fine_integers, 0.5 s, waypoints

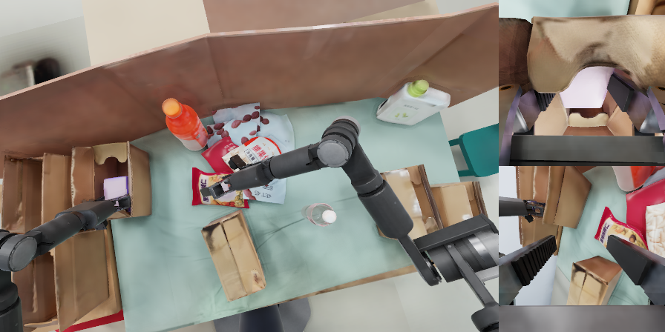R 574 -15 215, 5 72 -70, 25 -68 -69, 73. L 626 273 127, 26 -4 -96, 18 98 0, 59. Camera 526 -94 868, 11 -4 -99, -27 -96 0
57436,-1476,21549,-23319,-2783,-1800,7283,62641,27294,12709,2604,28626,-310,5920

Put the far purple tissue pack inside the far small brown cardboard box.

57136,1049,21159,-23348,-2785,-1770,6746,60207,26087,12545,1969,28686,-274,5277
